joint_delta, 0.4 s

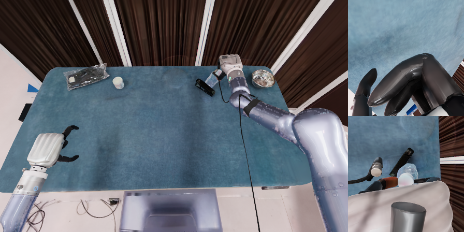R joints 73 -92 16 -40 -7 32 -49, 676 -236 168, 30 23 -92, 95 -11 28, 30, tips 2 94 118, -10 121 148, -15 76 83, -32 81 78, -49 78 72. L joints -17 -71 2 -96 79 85 15, 350 358 149, 40 -44 -80, 89 -2 46, 95, tips 10 70 139, 22 153 144, 24 81 83, 41 86 74, 58 82 68. Camera 146 -1 725, 48 -2 -88, -3 -100 1

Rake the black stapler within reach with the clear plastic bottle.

R524525482460553495440470t500500500i500500500
